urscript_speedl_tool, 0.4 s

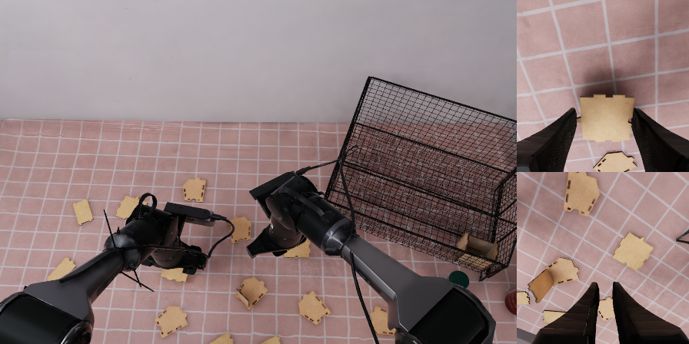R 48 830 285, -2 100 1, 87 1 50, 15. L -162 906 272, 0 100 1, 98 0 -21, 57. Camera 939, 0 88 47, 100 -1 0

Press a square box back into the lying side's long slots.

speedl(in_tool([-0.040, -0.096, -0.132, 0.94, 0.63, 0.50]), a=5) # right
rq_move(205) # right
speedl(in_tool([-0.010, 0.084, -0.086, -0.66, 0.05, -1.17]), a=5) # left
rq_move(138) # left
